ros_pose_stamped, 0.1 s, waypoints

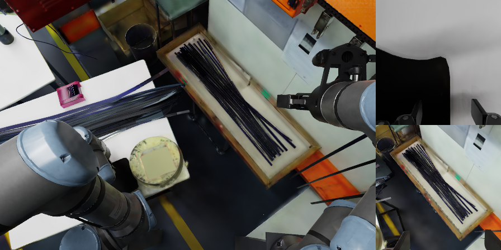R 369 -227 512, 47 3 -88, 3 -100 -2, 88. L 296 371 35, 0 0 -100, 88 47 0, 63. Camera 77 -1 1072, 36 6 -93, 8 -100 -4
right_pose: {position: {x: 0.3691, y: -0.2274, z: 0.5124}, orientation: {x: -0.970, y: -0.011, z: -0.243, w: 0.011}}
right_gripper: {position: 0.0876}
left_pose: {position: {x: 0.2961, y: 0.3711, z: 0.0346}, orientation: {x: 0.516, y: 0.857, z: -0.001, w: 0.001}}
left_gripper: {position: 0.0627}

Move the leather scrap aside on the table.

left_pose: {position: {x: 0.2959, y: 0.3712, z: 0.0247}, orientation: {x: 0.520, y: 0.854, z: -0.003, w: 0.000}}
